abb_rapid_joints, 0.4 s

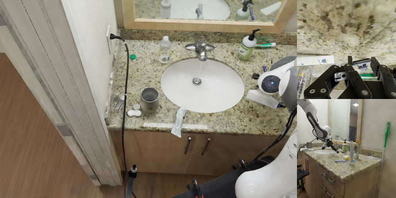R joints -36 22 -6 -121 -138 171 144, 485 -404 37, 42 -55 -72, 78 63 -2, 38. Camera -12 416 1073, 50 -20 -84, -37 -93 0
MoveAbsJ [-36.1,22.4,-6.0,-120.9,-137.5,171.1,143.9], vmax, fine, tool0;
g_MoveTo 38.2;

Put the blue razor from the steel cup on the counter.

MoveAbsJ [-37.5,23.6,-4.4,-120.0,-138.2,169.3,145.8], vmax, fine, tool0;
g_MoveTo 0.1;
